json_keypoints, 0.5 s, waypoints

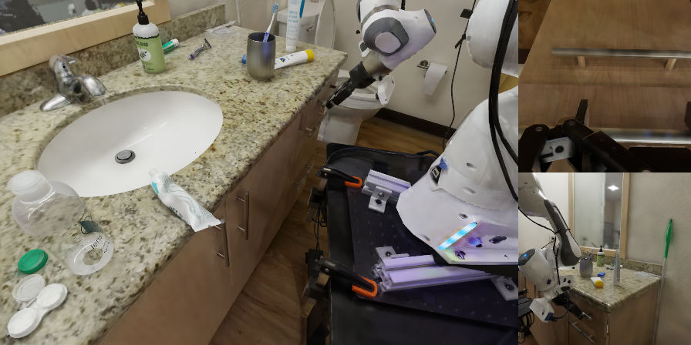R 513 169 -107, 19 51 -84, -94 35 -1, 88. Camera -339 295 355, 69 9 -71, 18 -98 4
{"arm": {"points": [490.2, 108.4, -6.4, 564.2, 150.3, -106.8, 462.7, 187.7, -107.8]}}

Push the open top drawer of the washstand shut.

{"arm": {"points": [508.0, 142.4, -8.0, 582.5, 189.8, -105.6, 480.2, 225.2, -106.4]}}
